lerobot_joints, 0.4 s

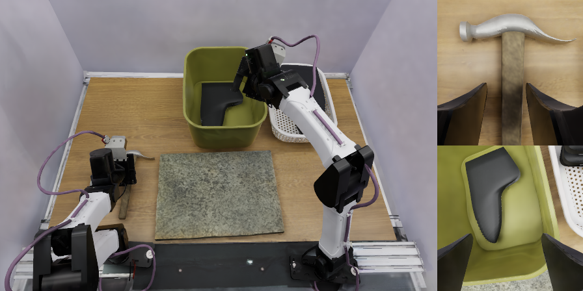R joints 33 114 118 -46 21 37, 464 -53 252, 76 8 -64, -11 -96 -26, 85. L joints 11 58 13 6 6 2, 260 342 34, 77 5 -63, 9 -100 3, 47. Camera -169 18 940, 52 2 -85, 7 -100 2
{"right_j1.pos": 33.1, "right_j2.pos": 114.1, "right_j3.pos": 117.8, "right_j4.pos": -46.4, "right_j5.pos": 21.3, "right_j6.pos": 36.8, "right_grip.pos": 98, "left_j1.pos": 10.7, "left_j2.pos": 58.0, "left_j3.pos": 13.0, "left_j4.pos": 6.2, "left_j5.pos": 5.7, "left_j6.pos": 2.3, "left_grip.pos": 55}

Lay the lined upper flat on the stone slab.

{"right_j1.pos": 38.1, "right_j2.pos": 124.4, "right_j3.pos": 128.3, "right_j4.pos": -54.6, "right_j5.pos": 22.8, "right_j6.pos": 27.1, "right_grip.pos": 100, "left_j1.pos": 10.5, "left_j2.pos": 50.3, "left_j3.pos": 20.9, "left_j4.pos": -10.4, "left_j5.pos": 4.4, "left_j6.pos": 2.1, "left_grip.pos": 56}
